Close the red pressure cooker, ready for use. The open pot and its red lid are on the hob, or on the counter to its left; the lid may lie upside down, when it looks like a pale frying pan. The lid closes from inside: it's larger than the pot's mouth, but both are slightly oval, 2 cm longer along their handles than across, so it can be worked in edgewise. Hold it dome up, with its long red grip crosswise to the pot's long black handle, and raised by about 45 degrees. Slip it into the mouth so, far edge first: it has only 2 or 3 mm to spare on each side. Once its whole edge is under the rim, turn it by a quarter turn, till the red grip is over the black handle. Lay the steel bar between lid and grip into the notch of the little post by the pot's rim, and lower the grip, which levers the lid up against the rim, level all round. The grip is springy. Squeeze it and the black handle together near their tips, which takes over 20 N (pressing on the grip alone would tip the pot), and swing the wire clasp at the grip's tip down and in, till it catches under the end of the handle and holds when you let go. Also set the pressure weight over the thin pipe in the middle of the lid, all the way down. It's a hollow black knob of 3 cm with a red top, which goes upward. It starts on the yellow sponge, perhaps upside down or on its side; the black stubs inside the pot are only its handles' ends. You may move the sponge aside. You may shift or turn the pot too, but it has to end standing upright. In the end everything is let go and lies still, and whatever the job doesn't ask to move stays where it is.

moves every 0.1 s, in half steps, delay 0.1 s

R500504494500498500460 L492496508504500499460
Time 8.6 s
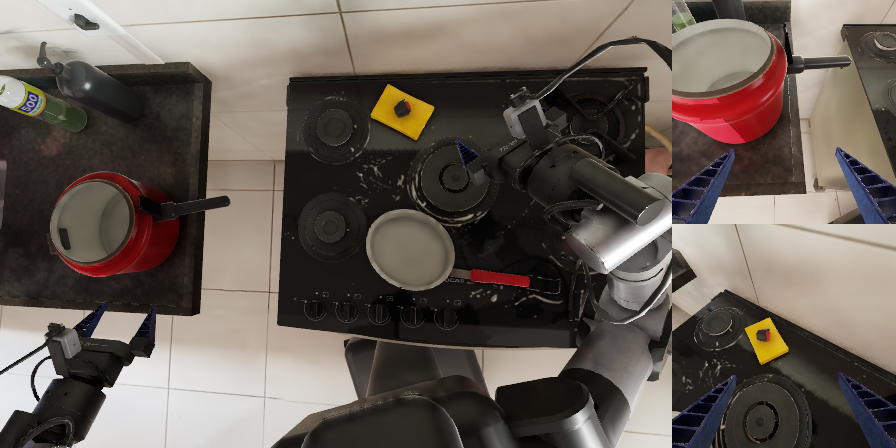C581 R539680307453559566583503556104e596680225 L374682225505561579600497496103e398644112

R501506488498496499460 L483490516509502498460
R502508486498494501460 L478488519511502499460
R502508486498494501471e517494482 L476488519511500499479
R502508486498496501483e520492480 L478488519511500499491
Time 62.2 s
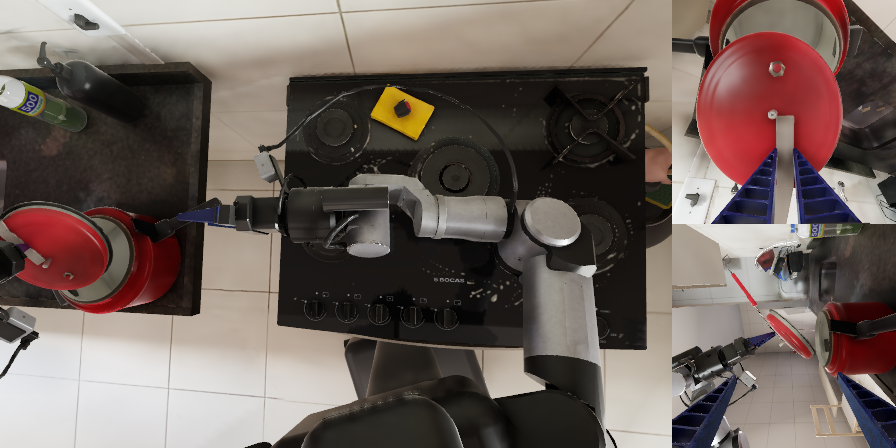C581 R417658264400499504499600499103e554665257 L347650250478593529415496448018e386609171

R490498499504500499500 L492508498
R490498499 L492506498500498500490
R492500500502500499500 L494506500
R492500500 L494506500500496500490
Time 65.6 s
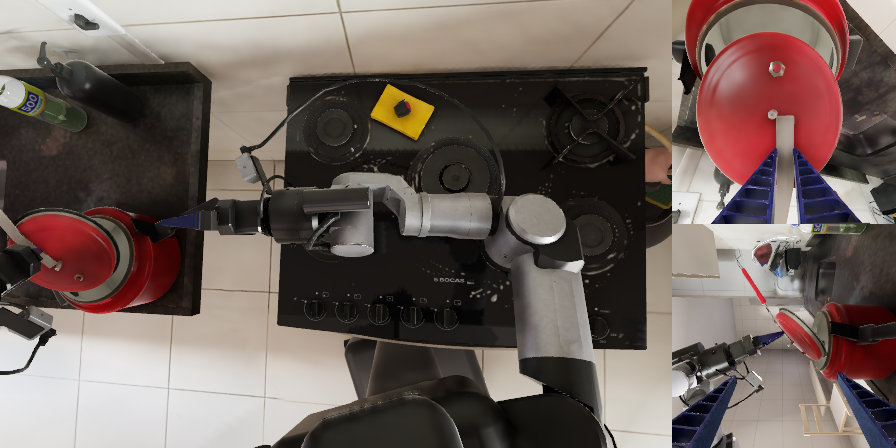C581 R412658263400502502502600505103e549663258 L344660248476593528416495445018e385611167

L501510496
L501510498
L501510496
L501510496
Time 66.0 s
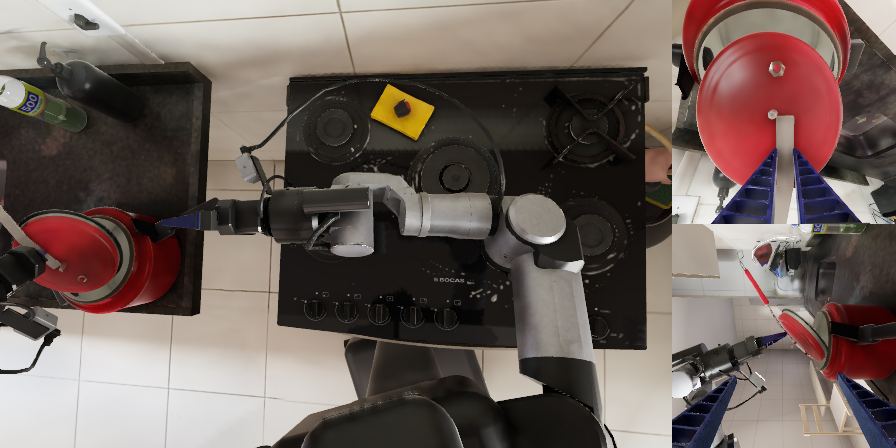C581 R412658263400502502502600505103e549663258 L344662248476593528416495445018e384612166

L501510496
L501506498
L501504498
L501506496
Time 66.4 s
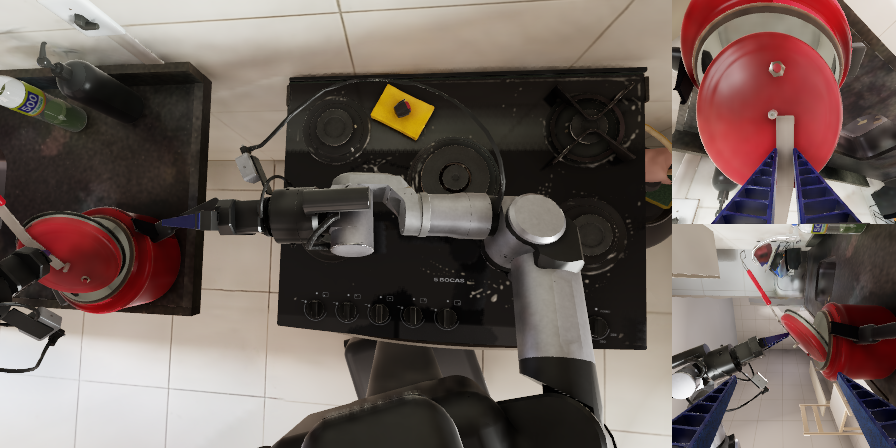C581 R412658263400502502502600505103e549663258 L344663248476593528416495445018e384612165

L501510496
L501510496
L503510497
L501508496
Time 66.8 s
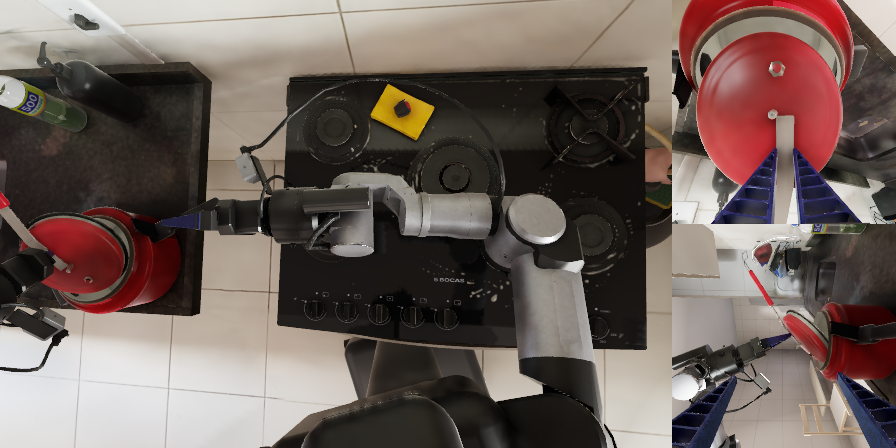C581 R412658263400502502502600505103e549663258 L345665247476593528416495445018e384612164

L501508496
L502508494
L503510495
L501510496
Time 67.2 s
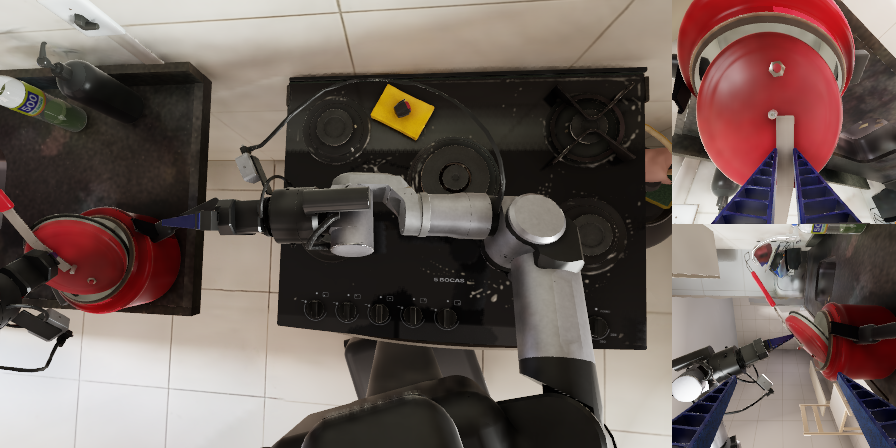C581 R412658263400502502502600505103e549663258 L345667246476593528416495445018e384613163

L501510496
L501508496
L501508496
L502508494
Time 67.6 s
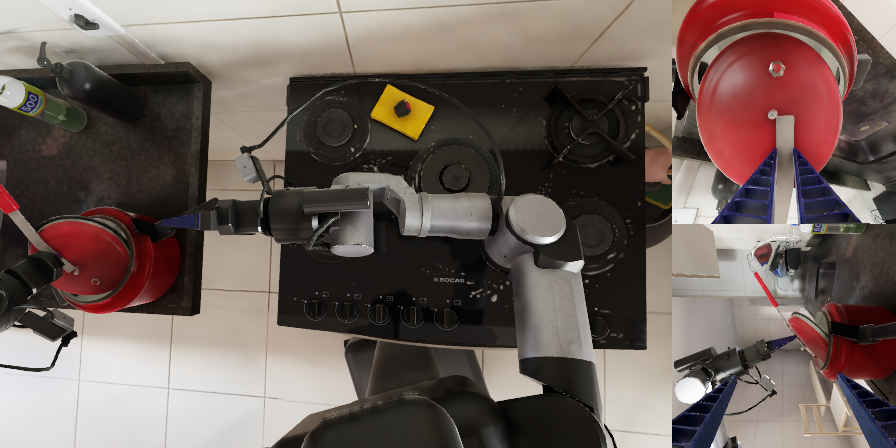C581 R412658263400502502502600505103e549663258 L346669246476593528416495445018e384613162

L502508494
L503508495
L502508494
L502508494
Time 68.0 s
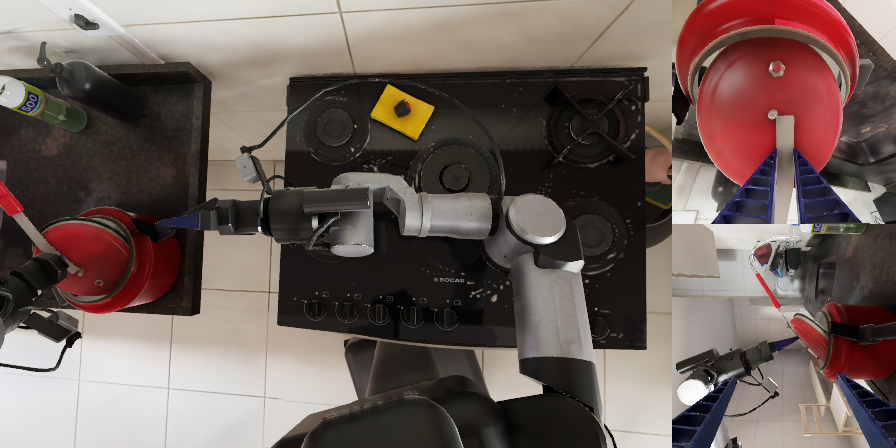C581 R412658263400502502502600505103e549663258 L346671245476593528416495445018e384613161

L502508494
L501506496
L499508496
L499508498
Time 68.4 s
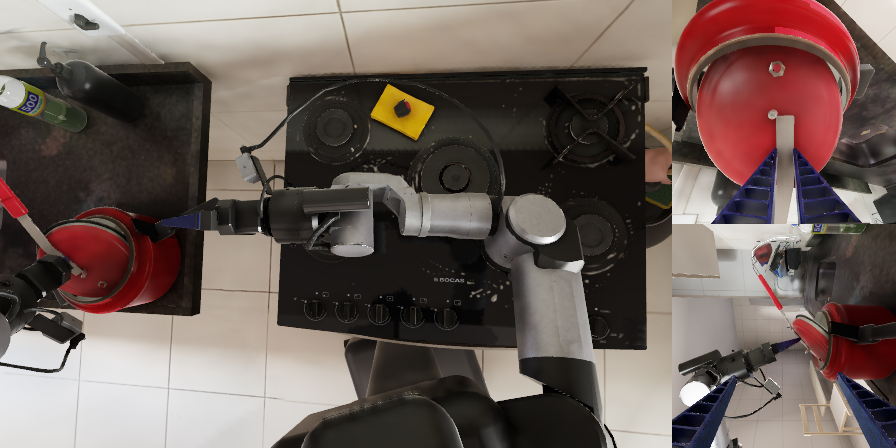C581 R412658263400502502502600505103e549663258 L347672244476593528416495445018e383613160

L499510496500502500490
L501508496
L501510496
L501510498
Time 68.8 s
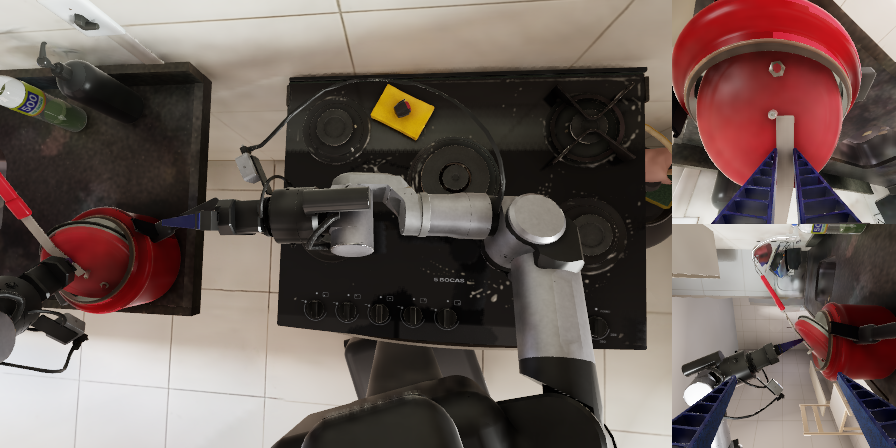C581 R412658263400502502502600505103e549663258 L347674244477593528416495446018e383613159

L501510496498500499490
L501508496
L501508496
L501510498
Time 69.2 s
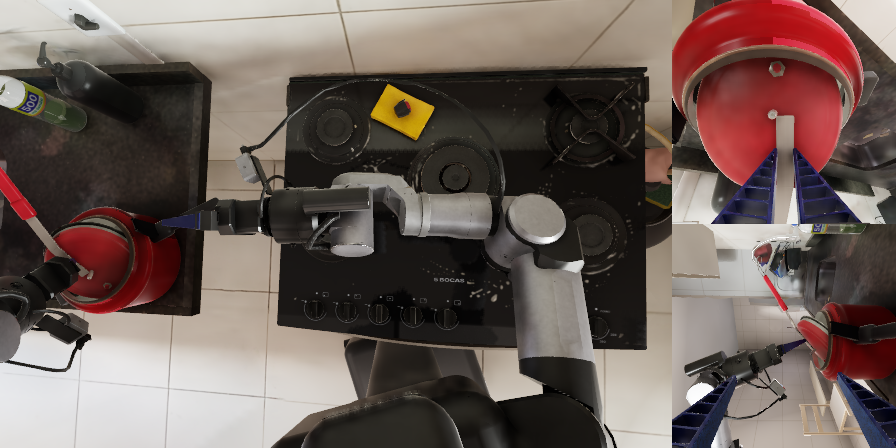C581 R412658263400502502502600505103e549663258 L347676244477593528416495447018e383614159

L499510498
L499510496498500499490
L499508496
L501506498
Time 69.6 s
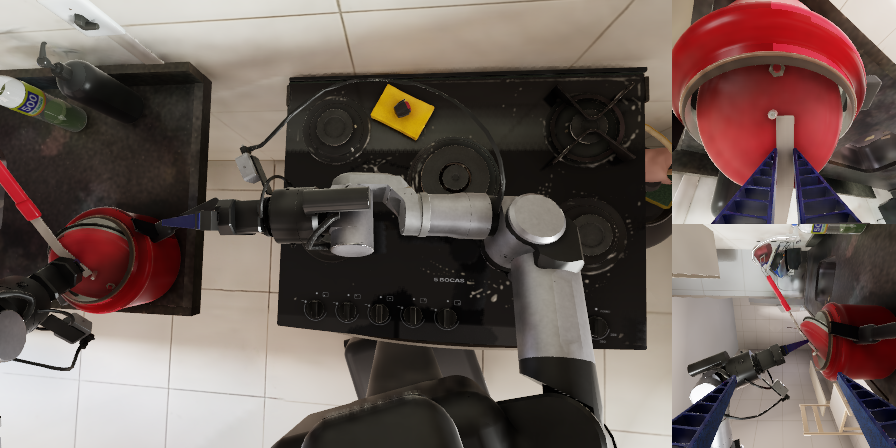C581 R412658263400502502502600505103e549663258 L347678243477593527415495447018e383614159

L500508500499502498490
L500510500499504498490
L496508499499504498490
L498508499497504497490
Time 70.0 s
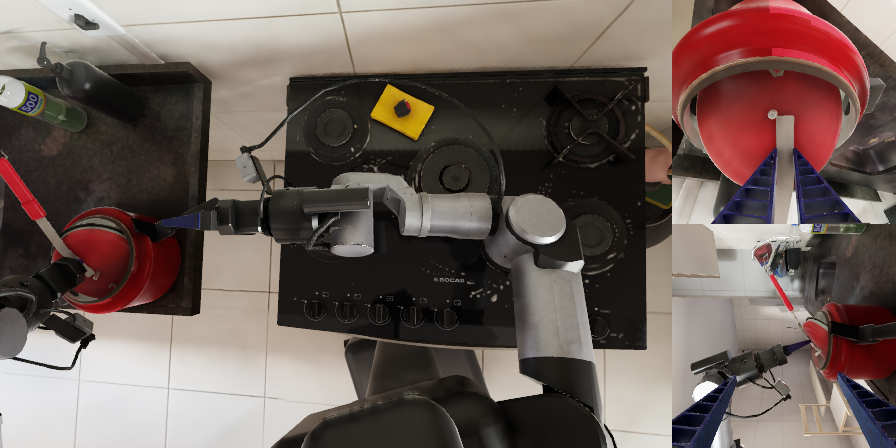C581 R412658263400502502502600505103e549663258 L347679243479594527414495449018e383614159

L498510501
L498510499496502499490
L498510499496504499490
L498510499497504497490
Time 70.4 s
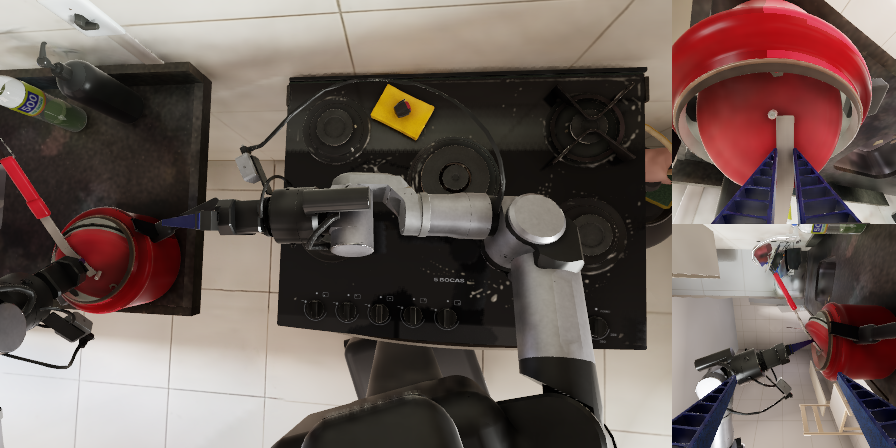C581 R412658263400502502502600505103e549663258 L347681244480595525413495451018e383615161

L496510499497504497490
L496508499
L499510498496502499490
L500508500
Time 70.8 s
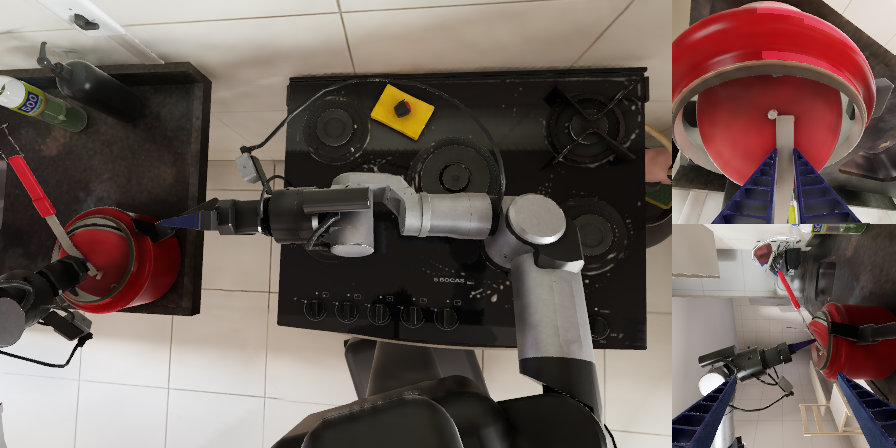C581 R412658263400502502502600505103e549663258 L347683244482595524411495454018e383615163

hold
hold
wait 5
Re504474509
hold
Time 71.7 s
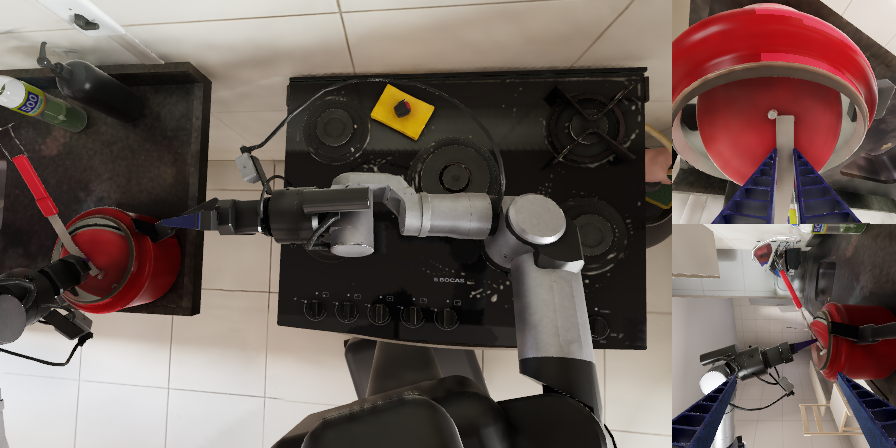C581 R412658263400501502501600505103e549662258 L347684244483596523411495455018e383615164

hold
hold
hold
hold
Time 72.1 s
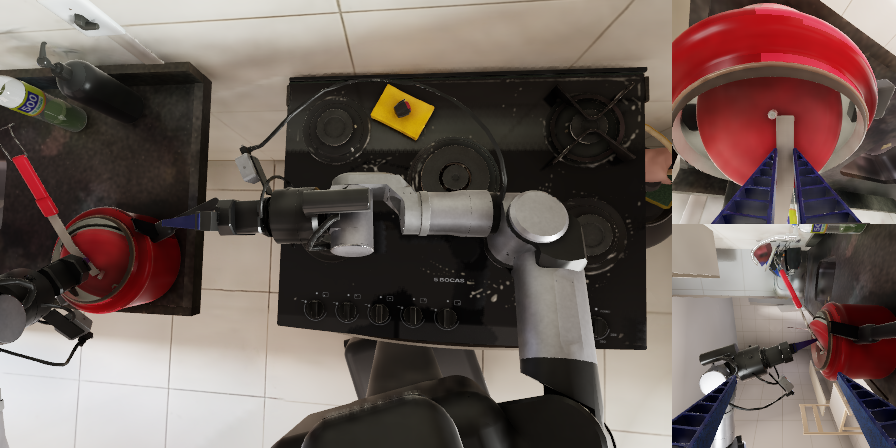C581 R412658263400502502502600505103e549660259 L347684244483596523411495455018e383615164

hold
hold
hold
hold
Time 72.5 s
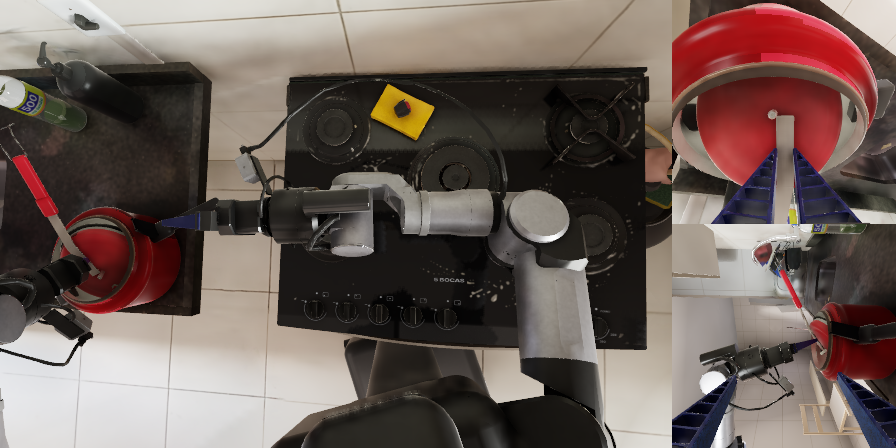C581 R412658263400502502502600505103e549660259 L347684244483596523411495455018e383615164

hold
R499498496e501504498
R495494486497498505500e495506497
R487486472495496513500e488506497
R481486464492496516500e483508495
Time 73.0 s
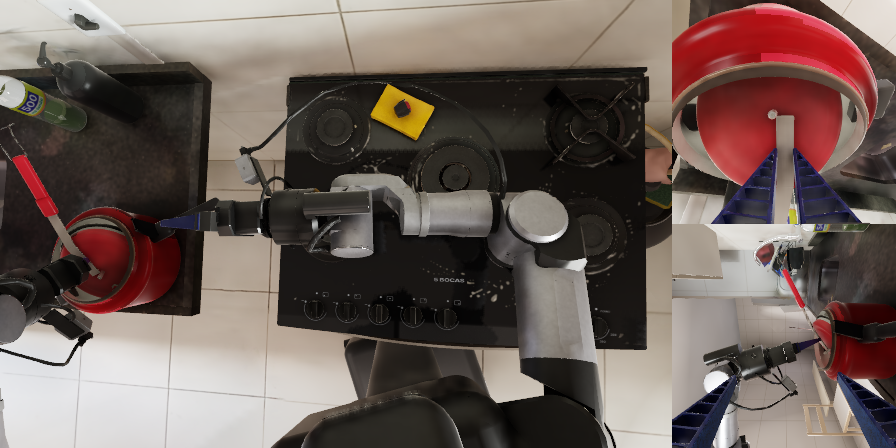C581 R411656261400497502497600503103e548660259 L347684244483596523411495455018e383615164

R477486463489498520500e477514494
R477490469487504519500e473514491
R479498478485508519500e471514490
R480506489483514516500e470518488
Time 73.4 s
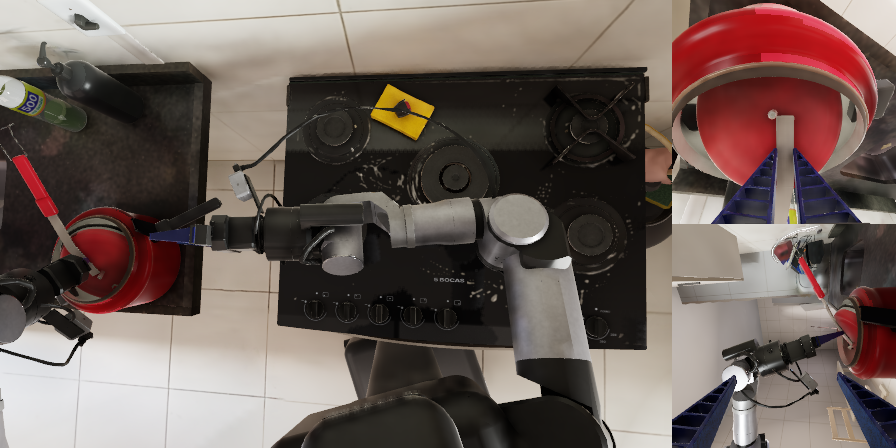C581 R406653255402482505482598494103e543662257 L347684244483596523411495455018e383615164

R481524503482520512500e469518486
R484544514484526506500e467516485
R490560522486530498500e467514485
R497576526488534491500e469512486
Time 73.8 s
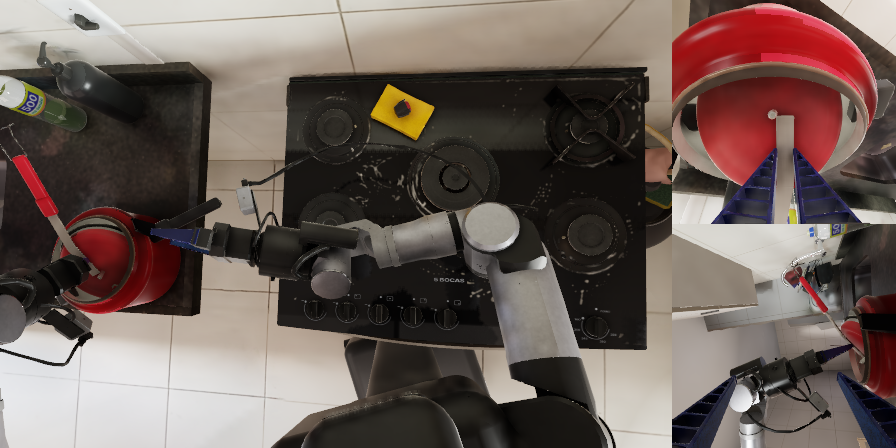C581 R404661259406479527475596486103e537666254 L347684244483596523411495455018e383615164

R505586528491534485500e471512486
R510594523495532480500e471512484
R517596523497530479500e475510485
R521588516498526477500e476508488
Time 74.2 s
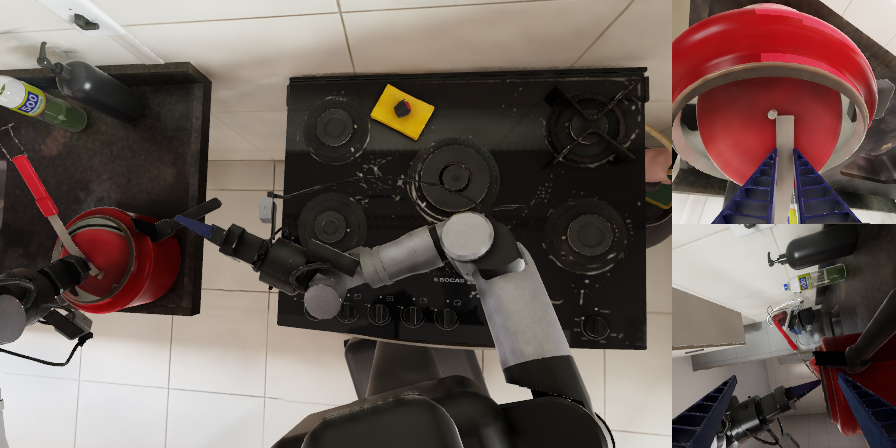C581 R406677265413491548482597486103e532668252 L347684244483596523411495455018e383615164

R522574512500522477500e482506489
R517552505500514484500e487504493
R511532499501508490500e493502496
R504512499e497502497
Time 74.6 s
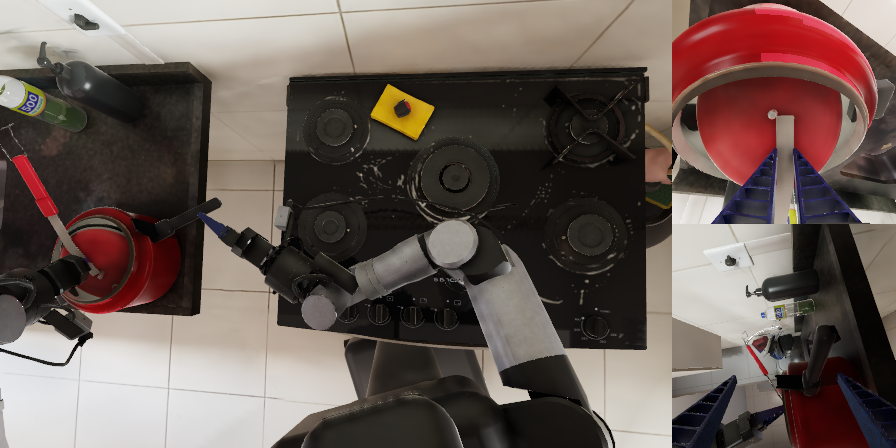C581 R410691268420503560494599487103e529669250 L347684244483596523411495455018e383615164

hold
hold
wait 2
L499510502494514498490
L498522506486526496490
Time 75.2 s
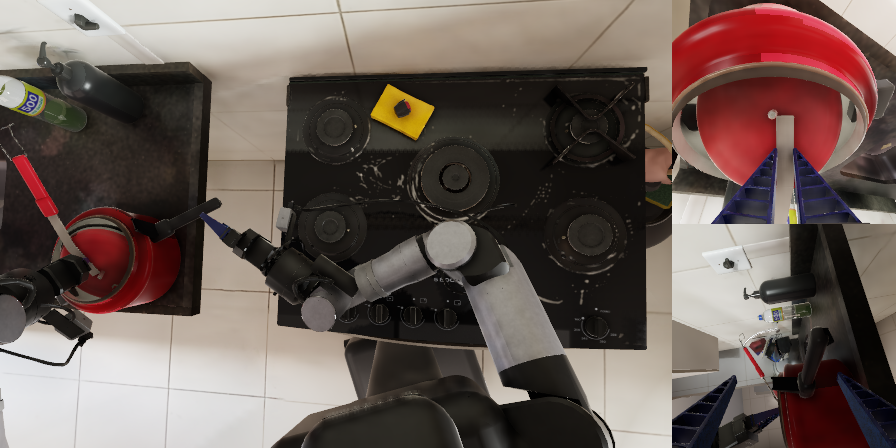C581 R410692267420504561495599488103e528669250 L347685244484596522409494459018e383616165

L498520508488518497490
L498514508490518497490
L500514506490528499490
L502508509492532500490
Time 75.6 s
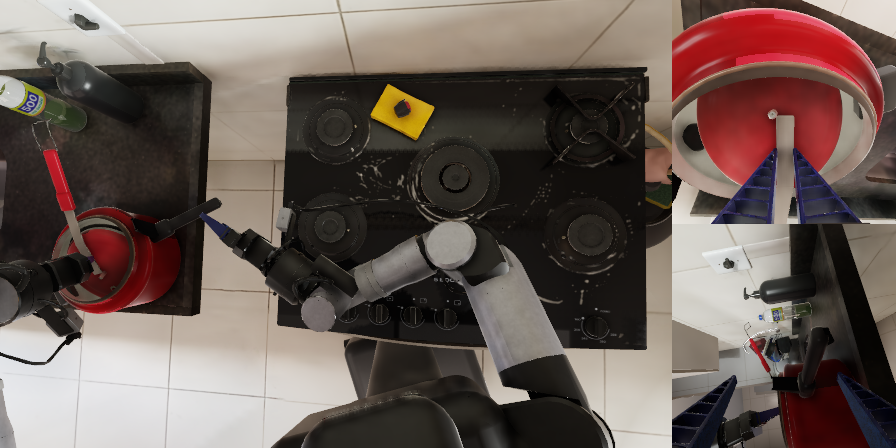C581 R410692267421504561495599488103e528669250 L347688245489598516403493477018e383618172

L502500509493534502490
L504496509493534502490
L506496508493534502490
L506494510493534502490
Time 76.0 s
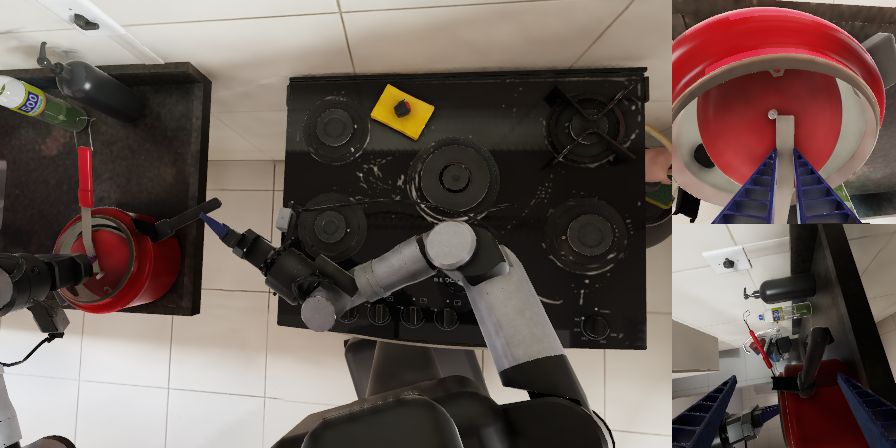C581 R410692267420504561495599488103e528669250 L347689246491599513400491503018e384619177

L503494511493534502490
L506494510496536501490
L506494508498536501490
L507494506498534501490
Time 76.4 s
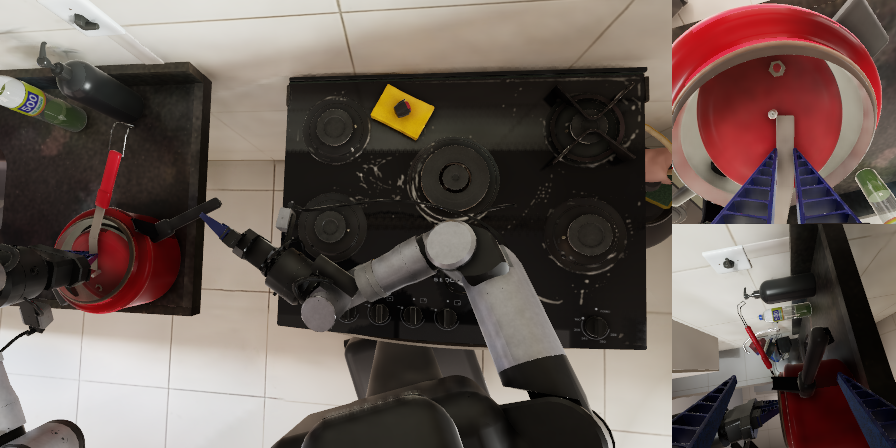C581 R410692267420504560495599488103e528669250 L348688247493599511405490530018e385620181

L509496506498534501490
L507496506498536501490
L507496506498536501490
L507496506498534499490
